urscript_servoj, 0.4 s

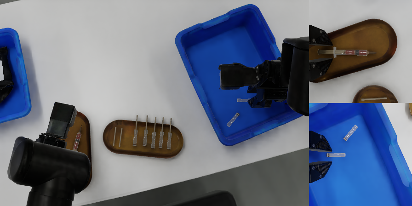R joints -58 -44 101 -76 -26 37 31, 390 -302 49, 1 4 -100, 97 -25 0, 20. L joints -16 6 -25 -76 -26 80 -36, 342 197 18, 0 0 -100, -47 -88 0, 26. Camera 255 -4 1021, 18 -5 -98, -25 -97 0
servoj([-1.0125, -0.7737, 1.7669, -1.3330, -0.4509, 0.6445, 0.5346]) # right
rq_move(206) # right
servoj([-0.2711, 0.1056, -0.4276, -1.3224, -0.4471, 1.4048, -0.6305]) # left
rq_move(192) # left

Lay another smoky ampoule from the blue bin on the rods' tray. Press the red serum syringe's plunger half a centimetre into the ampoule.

servoj([-0.9900, -0.7454, 1.7676, -1.2856, -0.4486, 0.6228, 0.5281]) # right
rq_move(204) # right
servoj([-0.2730, 0.1063, -0.4297, -1.3220, -0.4383, 1.4059, -0.6244]) # left
rq_move(189) # left
